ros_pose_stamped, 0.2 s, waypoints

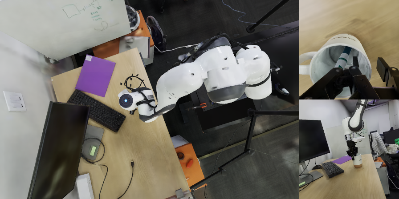R 604 -55 97, -2 1 -100, 41 91 0, 36. Camera 519 29 1126, -3 -8 -100, -95 31 0
pose: {position: {x: 0.6038, y: -0.0546, z: 0.0967}, orientation: {x: -0.211, y: -0.977, z: -0.003, w: 0.012}}
gripper: {position: 0.0360}

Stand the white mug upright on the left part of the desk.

pose: {position: {x: 0.6085, y: -0.0560, z: 0.0957}, orientation: {x: -0.205, y: -0.979, z: -0.001, w: 0.002}}
gripper: {position: 0.0361}
